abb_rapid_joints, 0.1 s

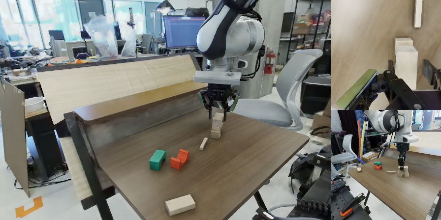R joints -2 44 -7 -96 7 140 47, 665 -103 73, -1 1 -100, 87 49 -1, 48. Camera 227 426 369, 77 -53 -37, -58 -81 -4
MoveAbsJ [-2.5,43.5,-7.2,-96.2,6.9,139.6,47.4], vmax, fine, tool0;
g_MoveTo 47.9;

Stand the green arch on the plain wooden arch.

MoveAbsJ [0.0,37.7,-7.8,-100.5,6.1,138.2,50.1], vmax, fine, tool0;
g_MoveTo 47.6;
